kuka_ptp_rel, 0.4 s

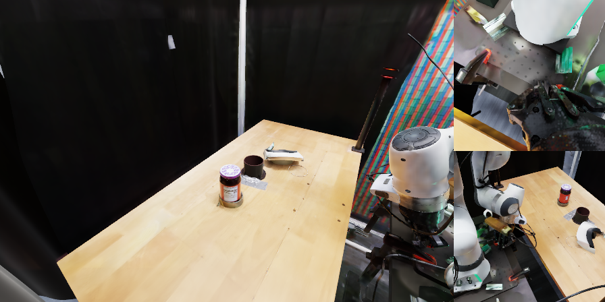R joints 7 4 22 -172 -6 149 4, 142 85 10, -40 -24 -89, -51 86 -1, 14. Camera 351 655 486, 56 -65 -52, -77 -64 -1

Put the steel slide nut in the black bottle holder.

PTP_REL {A1 0.03, A2 -1.29, A3 0.45, A4 -0.12, A5 1.23, A6 -1.02, A7 -0.92}
GRIP(0.2)
